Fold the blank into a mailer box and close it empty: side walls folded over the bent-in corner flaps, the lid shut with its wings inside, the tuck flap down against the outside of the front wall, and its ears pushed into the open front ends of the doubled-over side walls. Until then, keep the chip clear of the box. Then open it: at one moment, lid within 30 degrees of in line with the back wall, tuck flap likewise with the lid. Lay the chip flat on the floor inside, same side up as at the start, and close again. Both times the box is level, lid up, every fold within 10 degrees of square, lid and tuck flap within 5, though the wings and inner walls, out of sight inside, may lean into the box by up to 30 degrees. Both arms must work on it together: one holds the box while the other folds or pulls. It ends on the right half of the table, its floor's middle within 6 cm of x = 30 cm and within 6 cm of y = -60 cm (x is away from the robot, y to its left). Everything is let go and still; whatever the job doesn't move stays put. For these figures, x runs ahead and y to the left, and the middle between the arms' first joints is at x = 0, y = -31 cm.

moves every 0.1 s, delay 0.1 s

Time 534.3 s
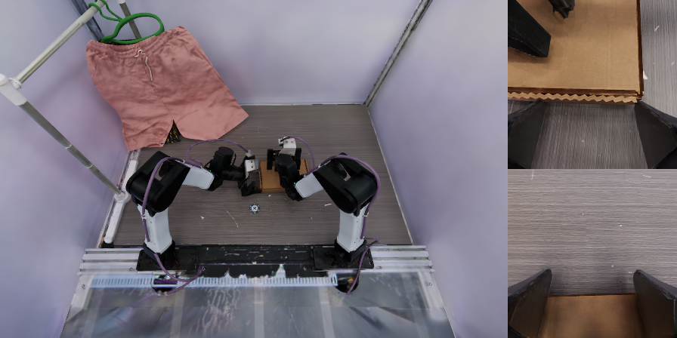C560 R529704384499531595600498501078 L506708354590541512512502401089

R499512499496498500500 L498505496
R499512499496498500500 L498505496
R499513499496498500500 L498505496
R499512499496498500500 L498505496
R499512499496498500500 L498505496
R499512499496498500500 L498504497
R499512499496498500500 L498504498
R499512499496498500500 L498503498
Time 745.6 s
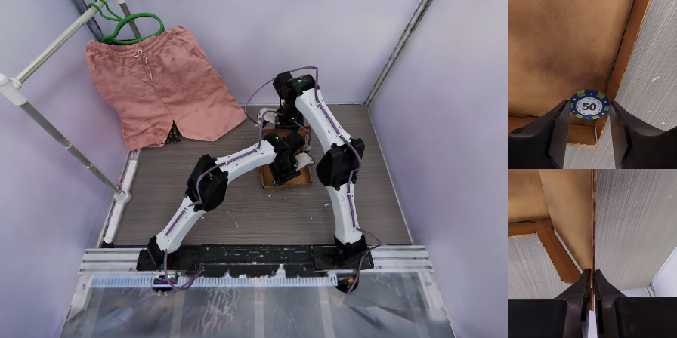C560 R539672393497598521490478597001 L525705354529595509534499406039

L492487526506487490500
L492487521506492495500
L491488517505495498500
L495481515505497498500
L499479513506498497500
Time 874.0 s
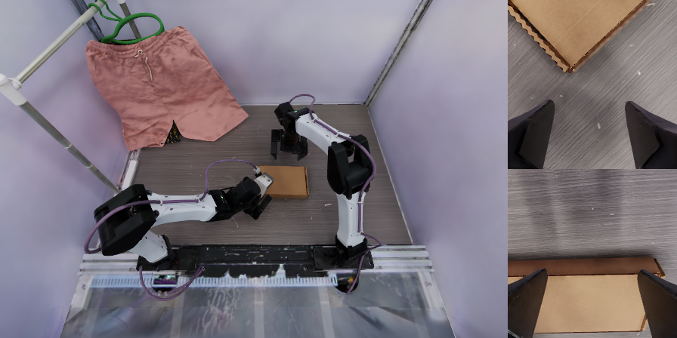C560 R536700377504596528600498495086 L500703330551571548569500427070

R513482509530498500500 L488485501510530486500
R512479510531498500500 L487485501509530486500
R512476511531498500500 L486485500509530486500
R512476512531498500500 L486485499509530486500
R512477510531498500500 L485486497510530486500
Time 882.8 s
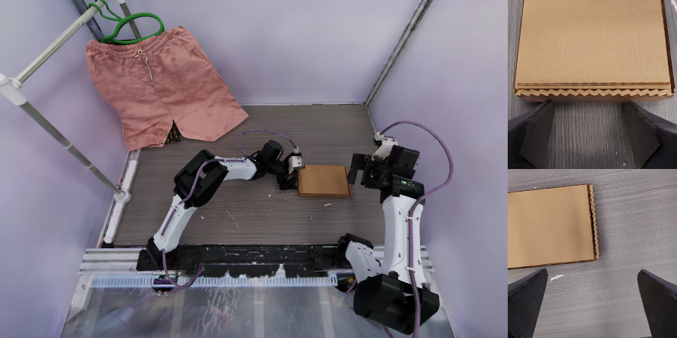C560 R594672341510572569599499486086 L545710356588547498498499400070

hold
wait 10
L489496499
L479492499
L470484493
L462476486
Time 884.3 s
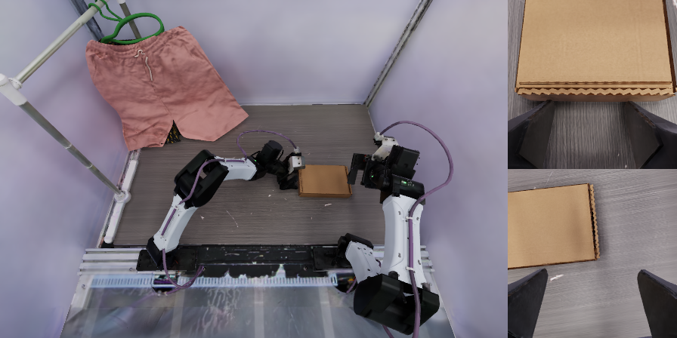C560 R594672341511572569599499486086 L543710356589546498498500400070

L458469482
L461462480500502500500
L466453480502503498520
L469447480503504496520
L469445480504504495515
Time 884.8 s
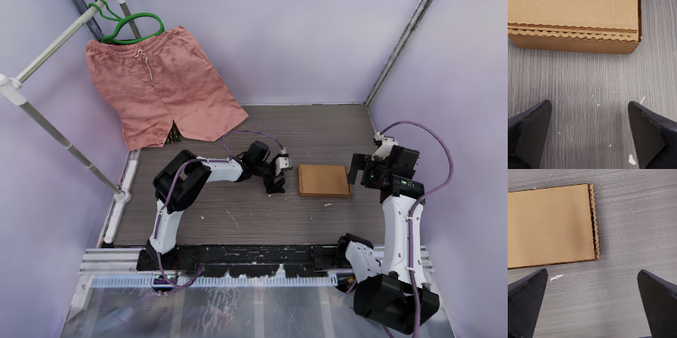C560 R594672341511572569599499486086 L529703350586551499502495400089

L468446480504504495500
L478459485503504495500
L487471490503504496500
L494483493502504496500
L496490493502504497500
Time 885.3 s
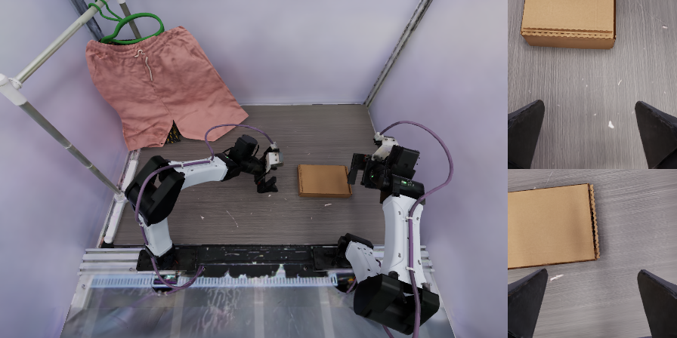C560 R594672341511572569599499486086 L522692347587549500501497400090

L496489494502503497500
L496489494502503497500
L496489494502503497500
L497489494502503497500
L497488495503503497500
L499486498503502497500
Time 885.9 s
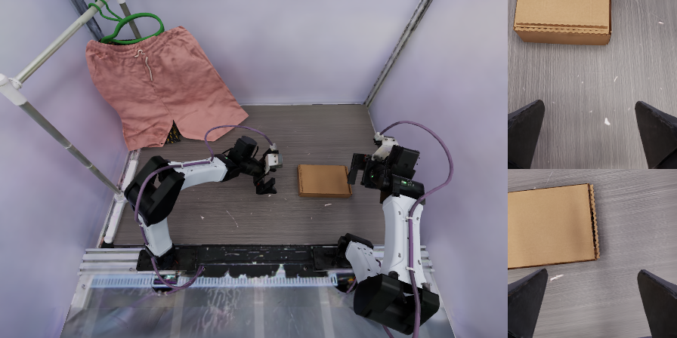C560 R594672341511572569599499486086 L521692346587549498500497400090

L500489499502502497500
L500495500
hold
L500503501
L501504500
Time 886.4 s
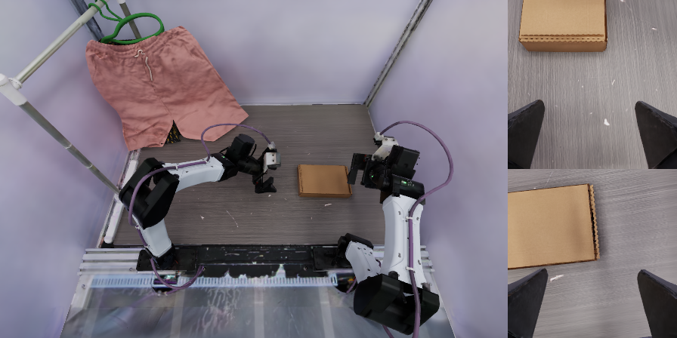C560 R594672341511572569599499486086 L521688346589546498498499400090

L501504500
L501504500
L501503501
L501503500
L501503500
L501503500
L500503501
L500503500
L501503501
L501501500
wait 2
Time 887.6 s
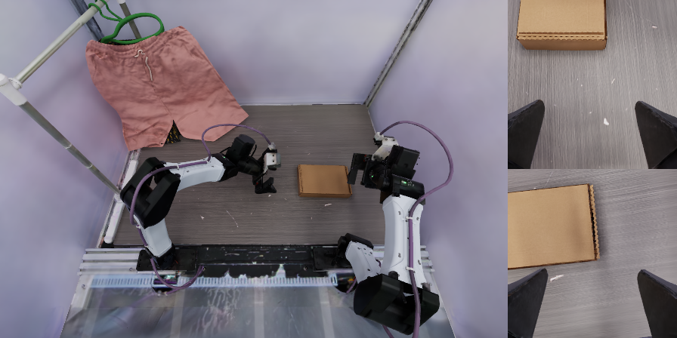C560 R594672341511572569599499486086 L521689346589546497498498400090

L500498501
L500498501
hold
hold
hold
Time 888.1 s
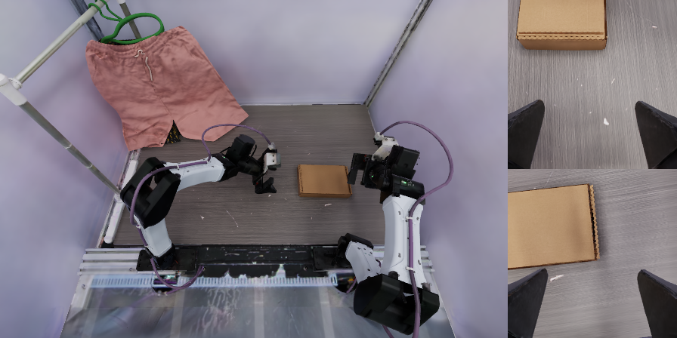C560 R594672341511572569599499486086 L521689346589546497498498400090

hold
hold
hold
hold
hold
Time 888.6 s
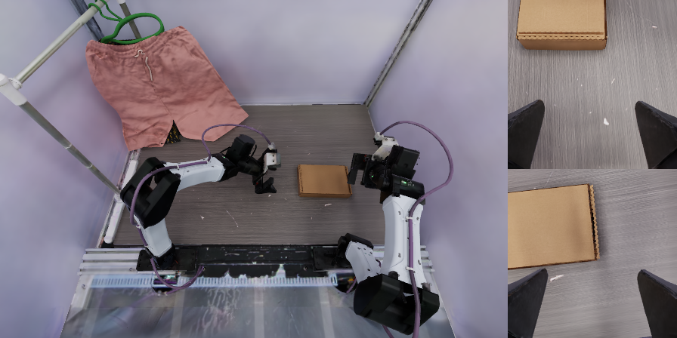C560 R594672341511572569599499486086 L521689346589546497498498400090

hold
hold
hold
hold
hold
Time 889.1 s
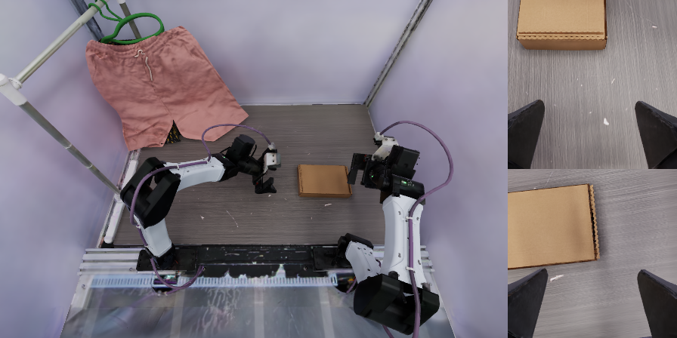C560 R594672341511572569599499486086 L521689346589546497498498400090

done
